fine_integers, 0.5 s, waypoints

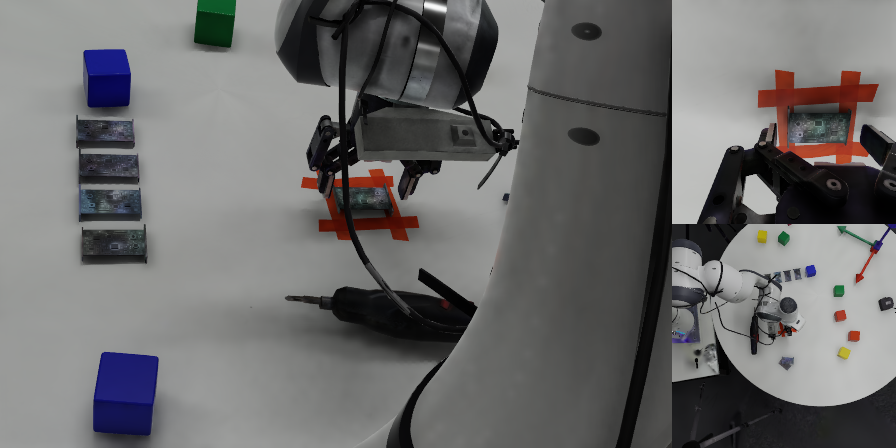R 562 -102 12, 0 0 -100, 2 100 0, 84. Camera -121 205 701, 65 -27 -71, -19 -96 20
56234,-10232,1174,266,31406,-71,8434

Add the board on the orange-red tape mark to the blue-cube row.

56171,-10173,649,257,31471,20,4450
